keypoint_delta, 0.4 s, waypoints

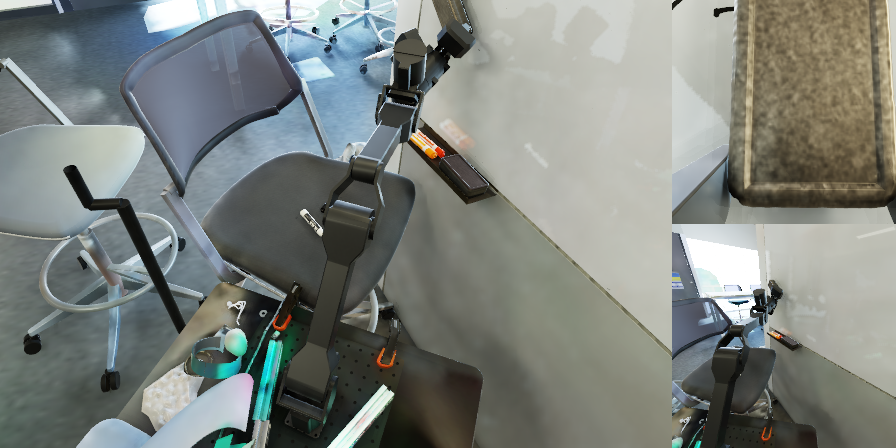R 247 352 869, 62 -32 72, 25 -79 -56, 48. Camera 751, 0 72 69, 100 0 0

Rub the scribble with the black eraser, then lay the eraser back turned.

R482498492502495496498505504
